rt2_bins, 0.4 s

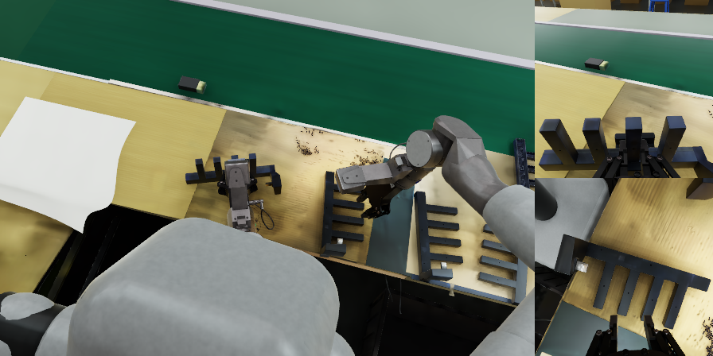R 450 -156 82, -12 29 -95, 90 43 2, 31. L 467 151 82, 87 35 -34, 37 -93 -2, 14. Camera -1 -49 1025, 44 12 -89, 25 -97 0

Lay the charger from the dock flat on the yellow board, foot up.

0 128 124 125 149 137 104 140 134 138 157 125 136 119 255
